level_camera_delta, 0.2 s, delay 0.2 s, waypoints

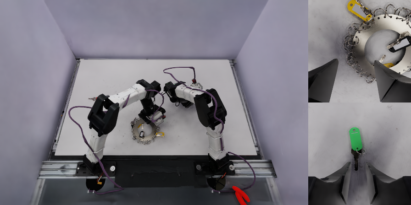R 225 926 552, 74 57 36, 46 -4 -89, 29. L -15 902 419, 31 86 -40, -79 0 -61, 67. Camera 964, 0 86 51, 100 0 0

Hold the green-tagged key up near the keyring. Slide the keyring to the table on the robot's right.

R499517502501501502499 L507521497500498501499
